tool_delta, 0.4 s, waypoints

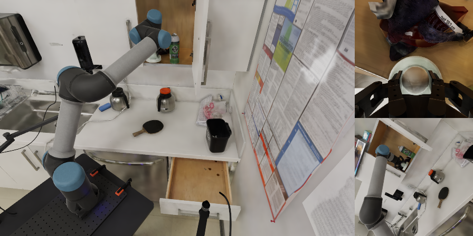R -157 453 1185, -15 85 50, 96 1 27, 42. Camera 1001, 0 64 77, 100 0 0

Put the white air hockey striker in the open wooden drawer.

R371539434494499507460
